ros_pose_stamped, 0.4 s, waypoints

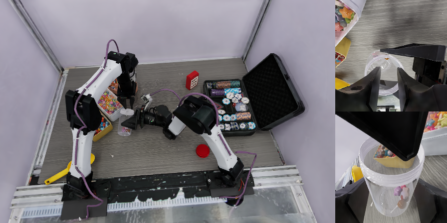R 290 136 78, 29 96 2, 68 -20 -70, 64. L 348 120 124, -4 0 -100, -8 -100 0, 27. Camera -194 -40 894, 54 -2 -84, -7 -100 -2
right_pose: {position: {x: 0.2901, y: 0.1357, z: 0.0781}, orientation: {x: -0.679, y: -0.171, z: -0.370, w: 0.610}}
right_gripper: {position: 0.0639}
left_pose: {position: {x: 0.3484, y: 0.1199, z: 0.1239}, orientation: {x: 0.999, y: -0.038, z: -0.021, w: 0.000}}
left_gripper: {position: 0.0269}

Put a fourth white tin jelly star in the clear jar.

right_gripper: {position: 0.0224}
left_pose: {position: {x: 0.4226, y: 0.1627, z: 0.1621}, orientation: {x: 0.981, y: -0.052, z: 0.187, w: 0.013}}
left_gripper: {position: 0.0262}
